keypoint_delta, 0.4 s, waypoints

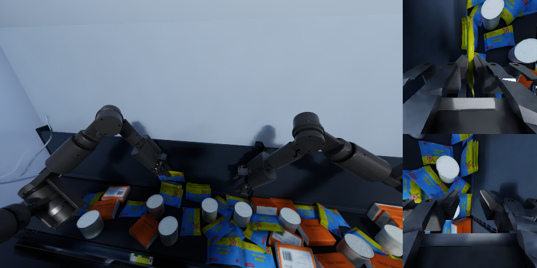R 154 449 433, -32 85 42, 12 -41 91, 38. L -149 436 486, 38 89 25, -13 31 -94, 8. Base. Camera 653, 0 44 90, 100 -1 0

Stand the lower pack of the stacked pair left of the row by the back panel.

R499500499500502496501498504 L591527494500503482498511472 B500500500
